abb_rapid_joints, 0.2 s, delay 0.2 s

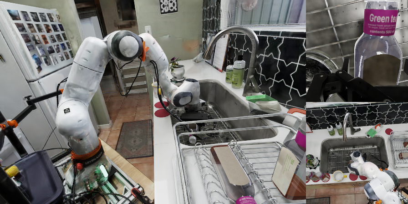R joints -19 34 0 -118 5 154 -56, 557 -189 58, 2 2 -100, -52 85 1, 87. Camera -119 -617 675, 60 67 -44, 70 -71 -13
MoveAbsJ [-18.9,34.4,0.1,-117.9,5.0,153.7,-55.6], vmax, fine, tool0;
g_MoveTo 87.4;

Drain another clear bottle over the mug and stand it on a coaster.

MoveAbsJ [-19.3,35.8,0.5,-116.7,6.6,154.1,-56.6], vmax, fine, tool0;
g_MoveTo 43.4;
